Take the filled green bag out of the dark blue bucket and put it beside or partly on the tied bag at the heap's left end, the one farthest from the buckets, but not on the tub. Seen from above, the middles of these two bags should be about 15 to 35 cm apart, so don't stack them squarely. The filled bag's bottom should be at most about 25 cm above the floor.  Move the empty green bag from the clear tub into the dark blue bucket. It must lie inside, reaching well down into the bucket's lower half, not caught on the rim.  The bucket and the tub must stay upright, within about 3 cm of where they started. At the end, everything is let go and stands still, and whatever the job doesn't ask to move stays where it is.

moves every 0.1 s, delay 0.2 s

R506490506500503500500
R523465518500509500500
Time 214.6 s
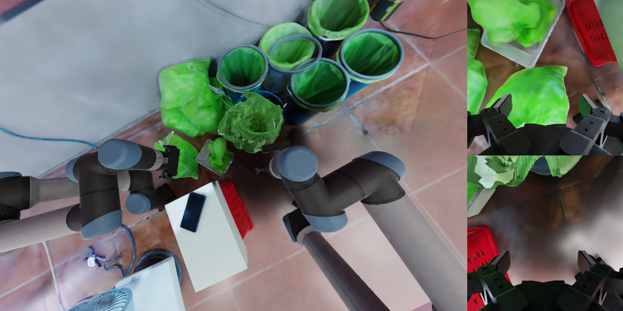C579 R525648256499600500598501518085 L418648262498600499494499400085

R546432528500518500500
R566409527500524500500
R572404514500526499500
R564417499499523499500
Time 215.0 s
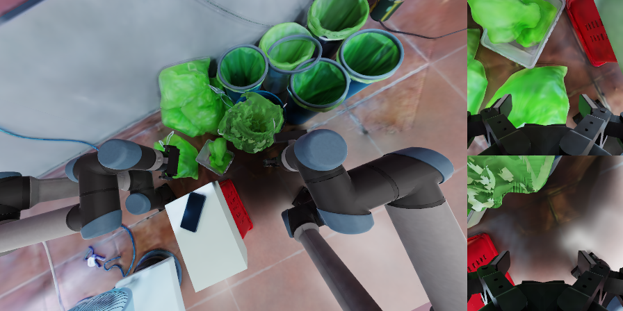C579 R539628264499600500600501501085 L418648262498600499494499400085

R543444491499516500500
R520475493500508500500
R505495497
hold
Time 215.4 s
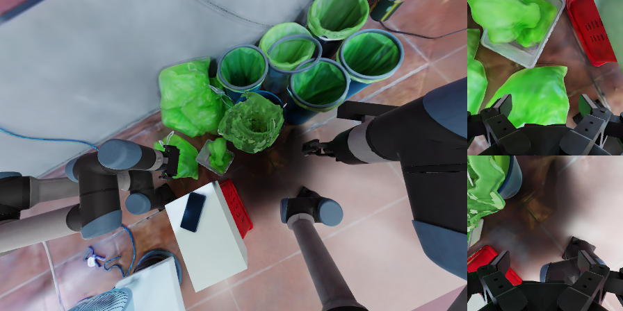C579 R556605263500600500598500478085 L418648262498600499494499400085

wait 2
L505498502501499499500
L521492509503495497500
L544484518506490493500
L569476528509484489500
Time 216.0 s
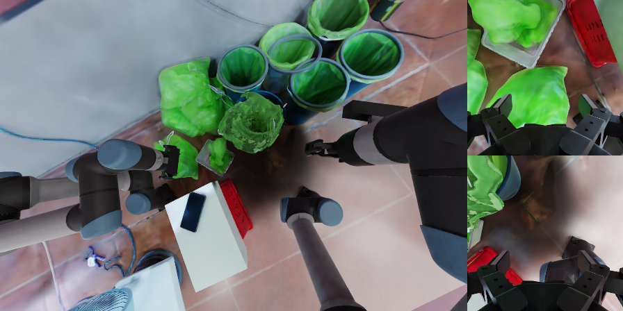C579 R556605263500600500598500478085 L420647263500600501496501400085

L588469534511479484500
L603464539511475481500
L612461540510472477500
L618461540508471475500
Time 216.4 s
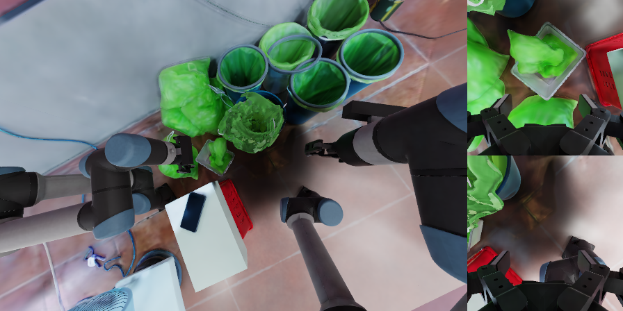C579 R556606263500600500598500478085 L449636274516598515521511403085

L618462537507471472500
L613465534504472472500
L603469529502473472500
L590474524500476474500
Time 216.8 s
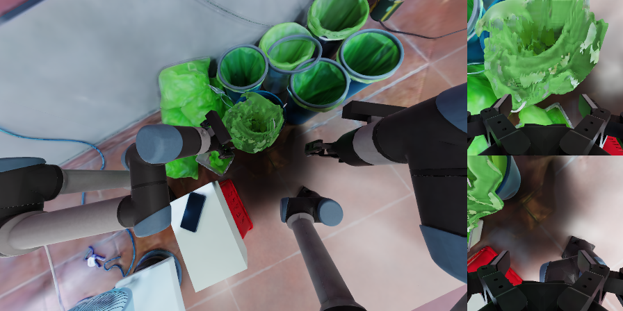C579 R556606263500600500598500478085 L491622288539586533557506418085

L574481518499480477500
L555487513499486483500
L534493507499491489500
L515498503500496496500
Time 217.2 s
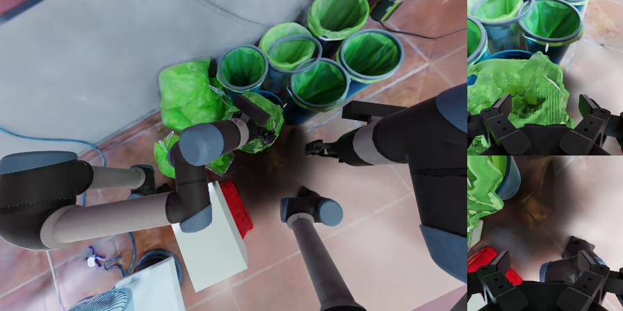C579 R556606263500600500598500478085 L519614296552573545575485436085

L504501500
L501502500
L501502499
L501502500
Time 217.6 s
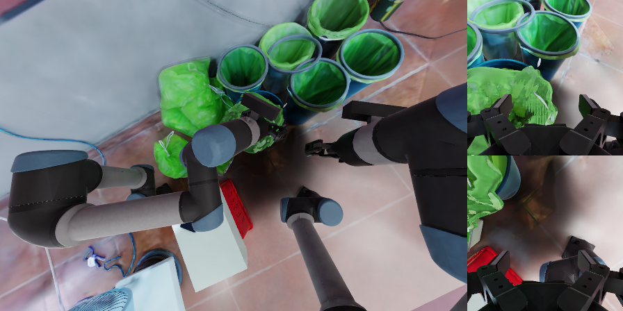C579 R556606263500600500598500478085 L523613296553571546577483438085

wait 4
L507515504
L520547511
L530578518
L525575517
L512543510
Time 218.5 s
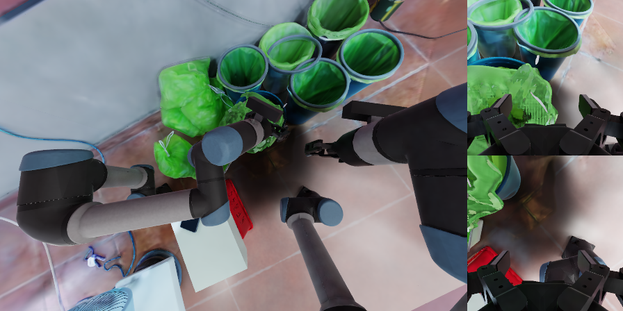C579 R556606263500600500598500478085 L529626299553571547577483438085

L502513503
L499502501
L499502501
hold
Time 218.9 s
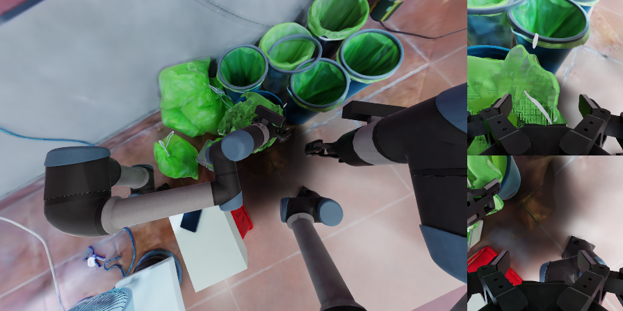C579 R556606263500600500598500478085 L532637302553571547577483438085

hold
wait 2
L500500500500500499460
L500500500499500499460
L500500500499500499460
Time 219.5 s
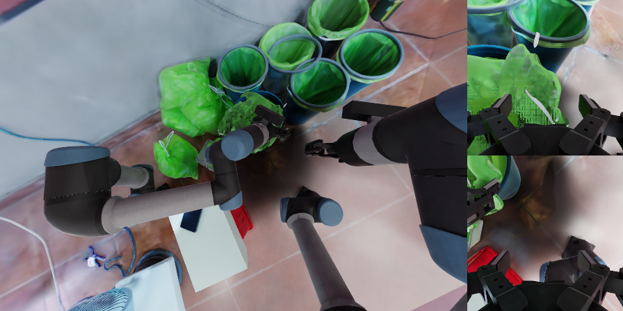C579 R556606263500600500598500478085 L532637302553571546577483438084

L500500500500500500460
L500499500500500500460
L500499500500500500460
L501500499500500500464
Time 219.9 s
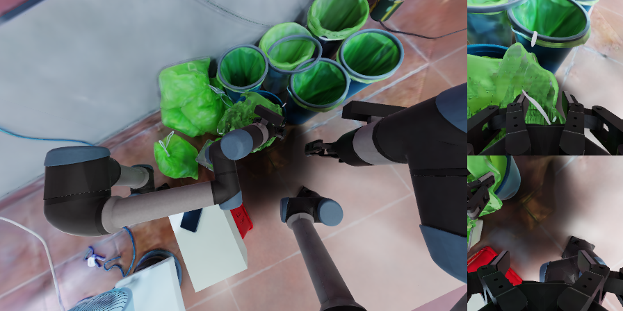C579 R556606263500600500598500478085 L532637302554571546577482438036

L501500499500500500465
L500486499500500500466
L499473500500500500466
L496454499
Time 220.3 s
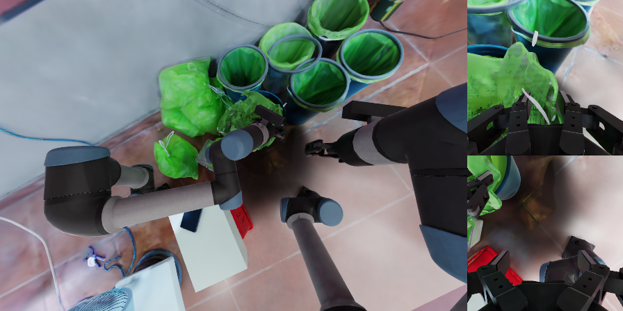C579 R556606263500600500598500478085 L532637302553571546577482438034

L493446499
L489444498500508499490
L488448497500515499490
L484452496500521499490
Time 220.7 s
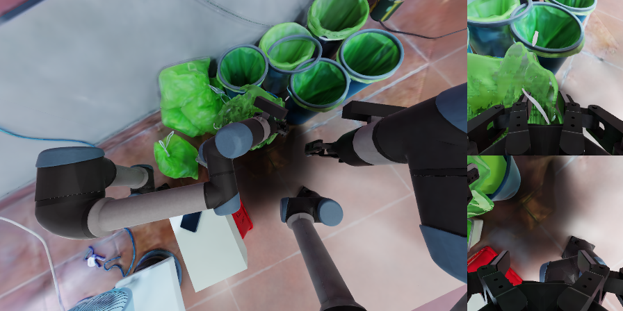C579 R556606263500600500598500478085 L530621301554571545576482437034

L481452496500521499490
L478453496500522499490
L477453496501522499490
L477454496501522500490
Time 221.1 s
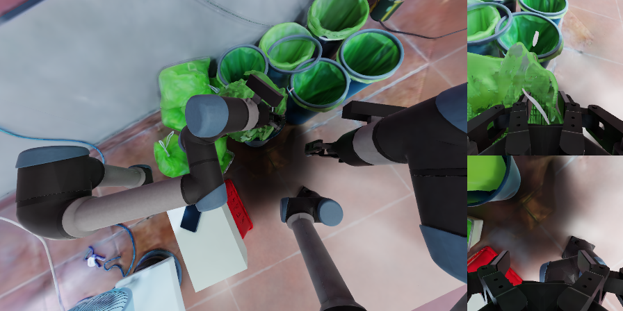C579 R556606263500600500598500478085 L524605300564571529556481420033

L476454496501522500490
L477454495500522499490
L476454495500521499490
L476454495500521499490
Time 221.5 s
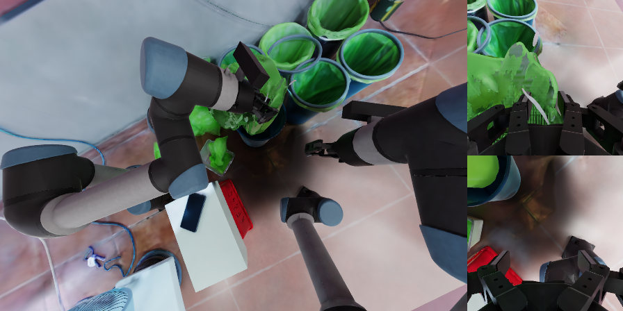C579 R556606263500600500598500478085 L516591298569571510532482407033

L475454496501521499490
L475457497501522499490
L474459498501521499490
L471459499500521500490
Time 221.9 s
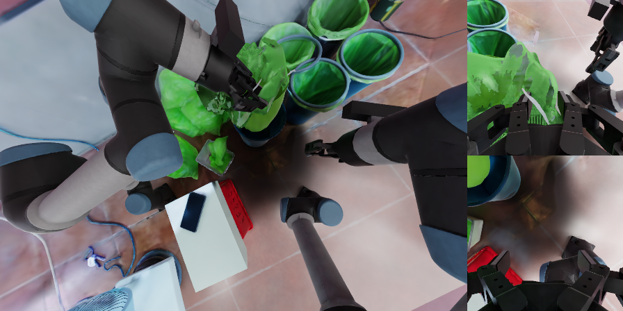C579 R556606263500600500598500478085 L508575297570571491506482402033

L468458499500521500490
L471464501500518500490
L477472501500515499490
L488486501500507500490
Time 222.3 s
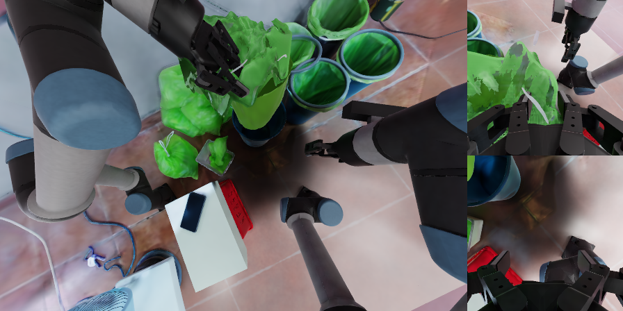C579 R556606263500600500598500478085 L497561296565571473481481404033

L495494501501503500490
hold
hold
hold
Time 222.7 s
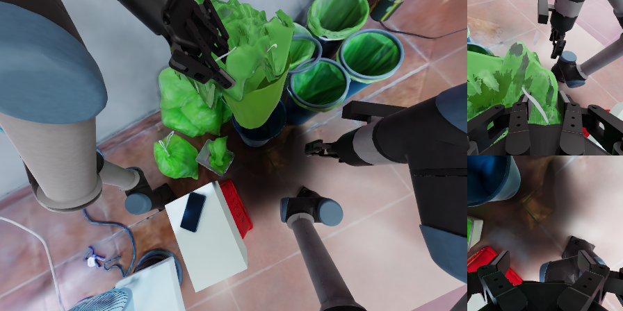C579 R556606263500600500598500478085 L494557297564571469475482405033

hold
L494498499
L479495496501503501490
L457491490502506502490
L434488483502509502490
L415486474502510502490
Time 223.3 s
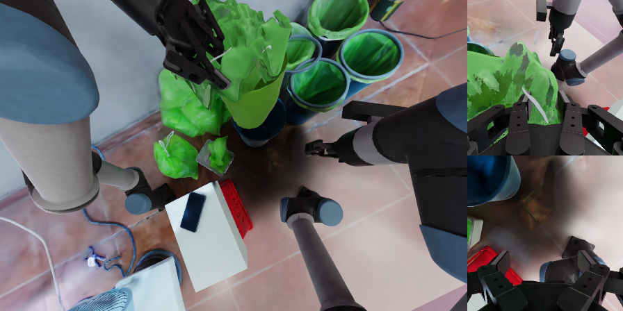C579 R556606263500600500598500478085 L488556295562572468472482406033

L401485466502512502490
L392485456502514502490
L388487447501515501490
L389490439499515500490
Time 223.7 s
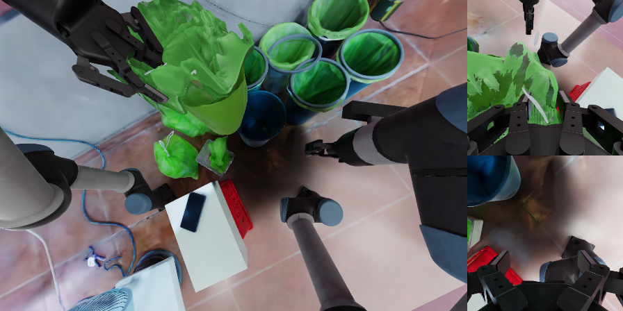C579 R556606263500600500598500478085 L455552285554575462459483410033

L395493434498514499490
L404496433498513498490
L417498436498511497490
L432499443498509497490
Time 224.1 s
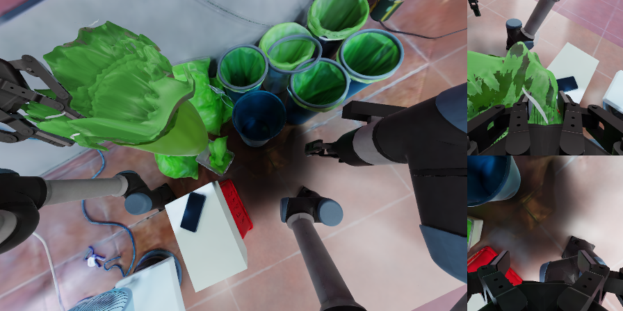C579 R556606263500600500598500478085 L417549262547574451444482419033

L450500455497506497490
L469500471498504498490
L486500487
L496500496
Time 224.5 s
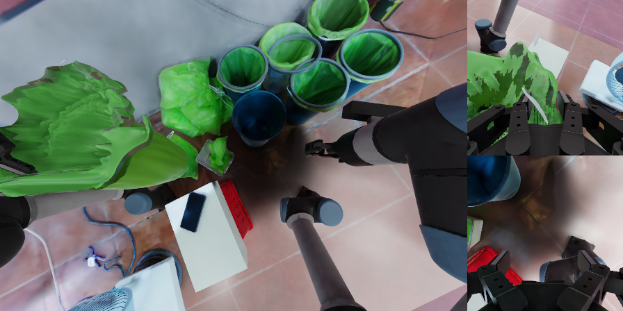C579 R556606263500600500598500478085 L397549245544571445436482425033

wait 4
L499501501
L494503506501498500490
L487507514501496501490
L478511521502493502490
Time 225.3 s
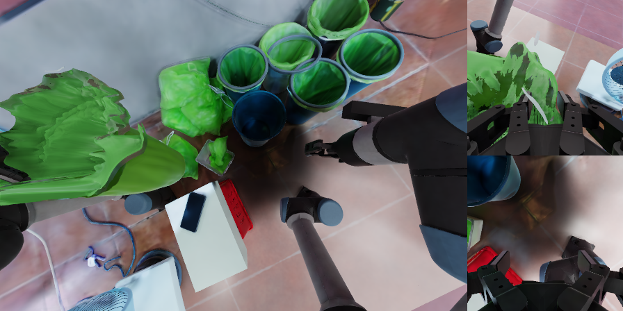C579 R556606263500600500598500478085 L395549245545571445436482425033

L470514526502492502490
L461516528503491502490
L453518528502490502490
L446520525501489503490
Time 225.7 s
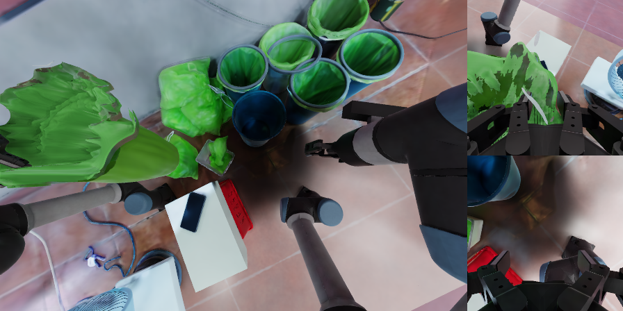C579 R556606263500600500598500478085 L386554253548573451444483419032

L440520520501488502490
L435520513500488502490
L432519505500488501490
L432518497498488501490
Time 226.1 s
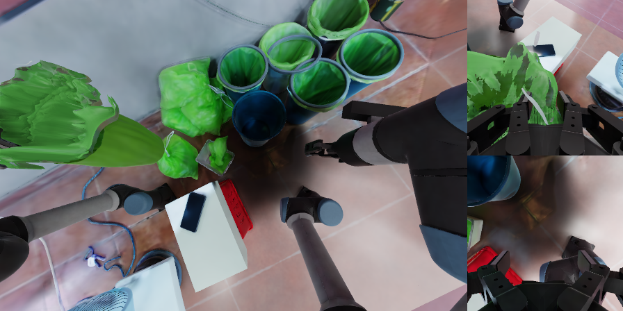C579 R556606263500600500598500478085 L365560260553575460456484411032

L434516489499489500490
L438514482498489499490
L444513476498490498490
L450511473498490497490
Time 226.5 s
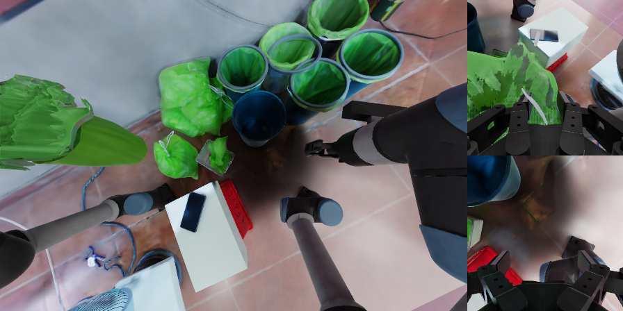C579 R556606263500600500598500478085 L341566257558575467469483406032

L458509471499492497490
L465507472499493497490
L474506475499495497490
L481505481499496497490
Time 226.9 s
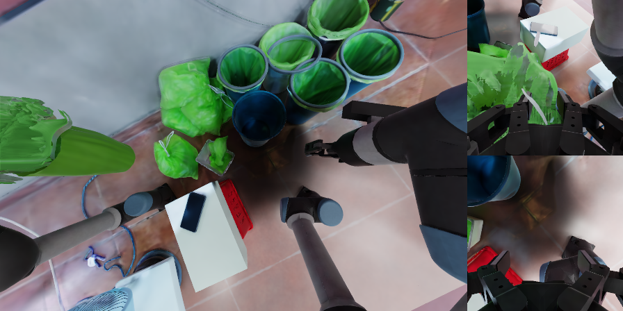C579 R556606263500600500598500478085 L325569247564572473479482404032

L489503488500497498490
L494502495
L498501499
hold
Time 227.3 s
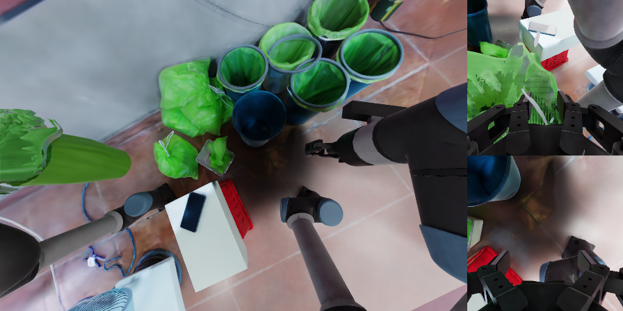C579 R556606263500600500598500478085 L320570242567571476483483403032

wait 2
L499504501
L497514504
L495528507
L493544509
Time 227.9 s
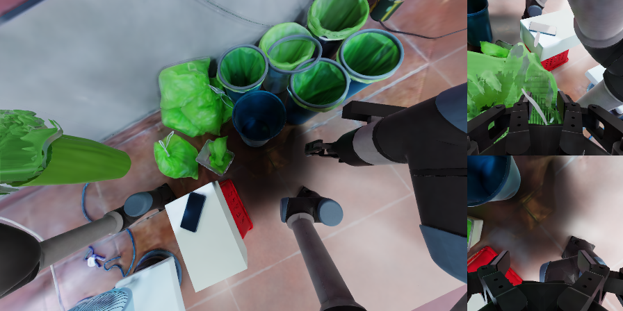C579 R556606263500600500598500478085 L320572242567570476483483403032

L494557509
L495569507
L498577503
L501582499
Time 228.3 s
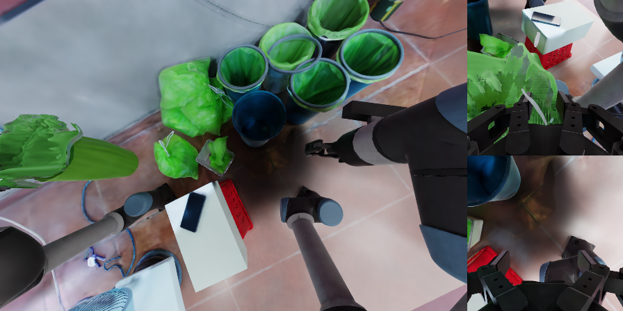C579 R556606263500600500598500478085 L317591246567570476483482403032

L504582495
L506577492
L507568490
L507553490
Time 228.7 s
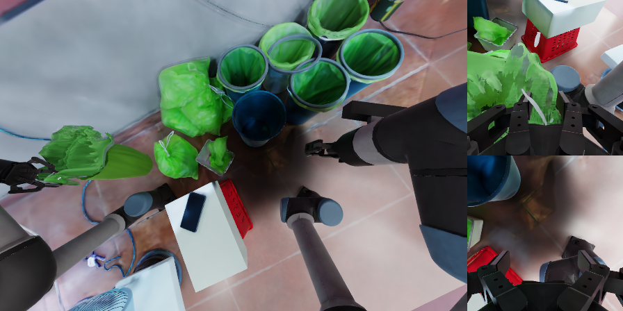C579 R556606263500600500598500478085 L318621244567570476483482403031

L505534493
L503514497
L501503499
hold
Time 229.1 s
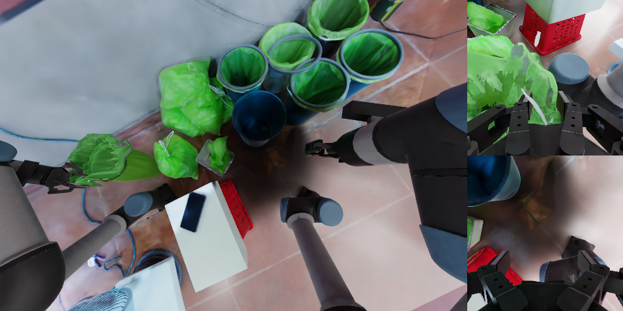C579 R556606263500600500598500478085 L320635242567570476483482403031

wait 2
L500501500
hold
L500503500
L500503500
L500503500
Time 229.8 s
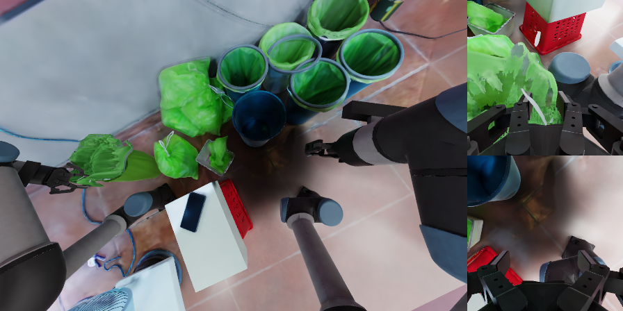C579 R556606263500600500598500478085 L320635242567571476483483403031

L500503500
L500503500
L500504500
L500503501
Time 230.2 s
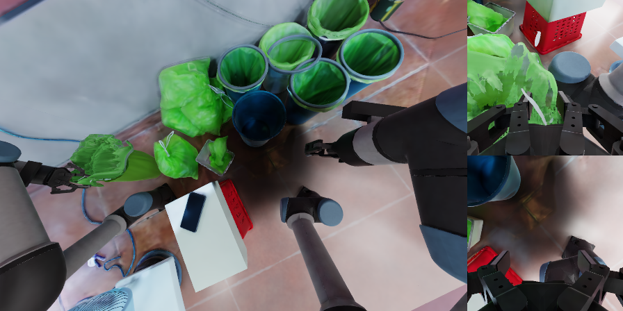C579 R556606263500600500598500478085 L320636242567571476483483403031

L500504500
L500503500
L500504500
L500503501
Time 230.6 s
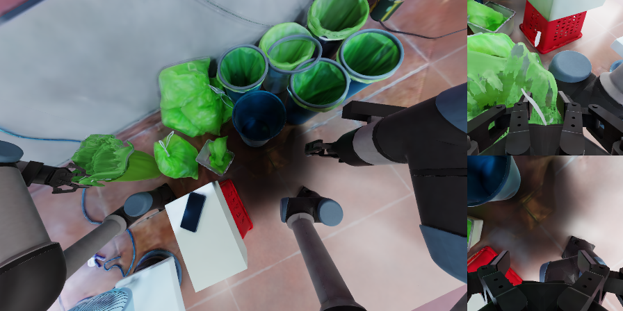C579 R556606263500600500598500478085 L320637242567571476483483403031

L500504500
L500500500
hold
hold
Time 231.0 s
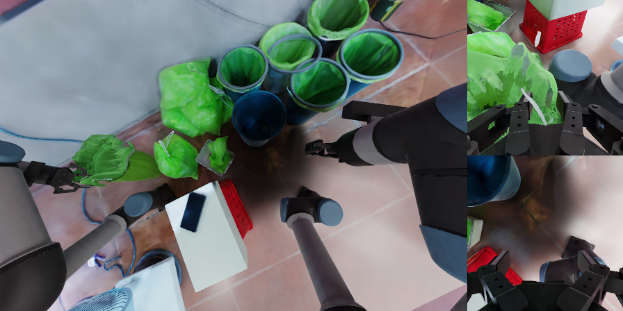C579 R556606263500600500598500478085 L320638242567571476483483403031

hold
hold
L500501500500500500540
L500501500499500500540
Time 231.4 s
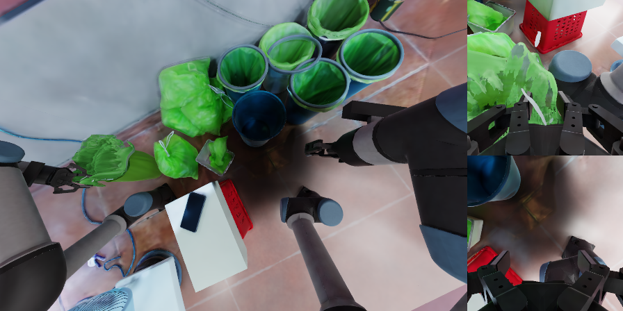C579 R556606263500600500598500478085 L320638242567571476483483403031

L500501500499500500540
L500500500499500500540
L500500500500501500529
L500500500500501500517
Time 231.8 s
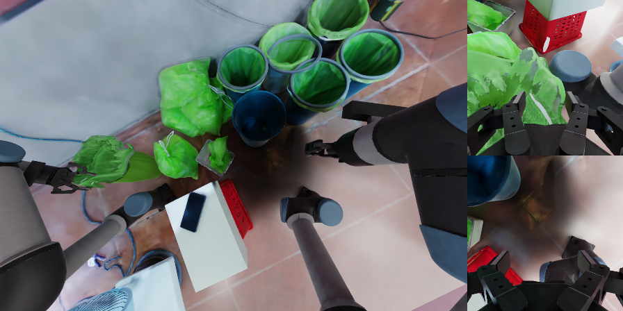C579 R556606263500600500598500478085 L320638242567570475483482403063

L500500500500500500506
hold
L495490502
L490481504
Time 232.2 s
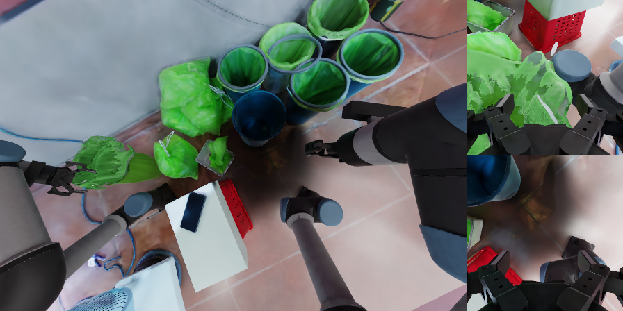C579 R556606263500600500598500478085 L320638242567570475483482403080

L483466507
L479459508
L477454509
L477456508
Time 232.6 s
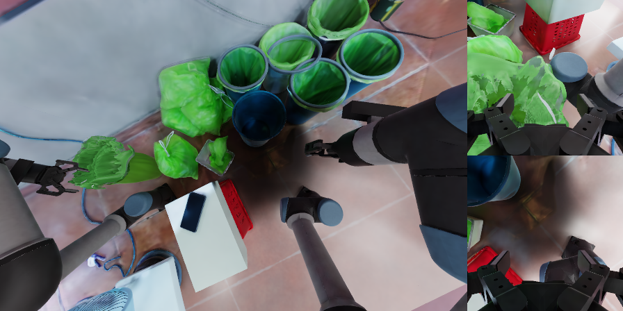C579 R556606263500600500598500478085 L315628244567570475483482403080

L482466506
L486474505
L493488502
L496494501
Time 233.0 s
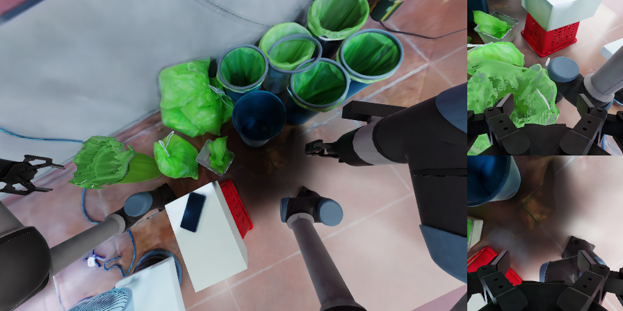C579 R556606263500600500598500478085 L309615246567570475483482403080

hold
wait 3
R496501505
R483506519499498502500
R462515537499496503500
